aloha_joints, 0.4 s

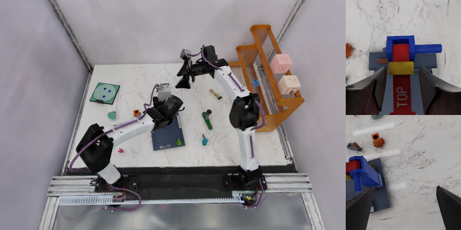R joints 18 133 127 -39 -60 -33, 479 2 197, 5 94 -34, 99 -10 -13, 85. L joints -48 93 65 -18 -45 -36, 346 78 147, 85 11 -52, 12 -99 -1, 43. Camera -167 28 953, 50 0 -87, -1 -100 -1
[-0.840, 1.615, 1.126, -0.314, -0.781, -0.620, 0.50, 0.316, 2.326, 2.208, -0.677, -1.042, -0.579, 0.99]

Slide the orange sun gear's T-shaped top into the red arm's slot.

[-0.840, 1.598, 1.118, -0.311, -0.791, -0.620, 0.51, 0.316, 2.326, 2.208, -0.677, -1.042, -0.579, 1.00]
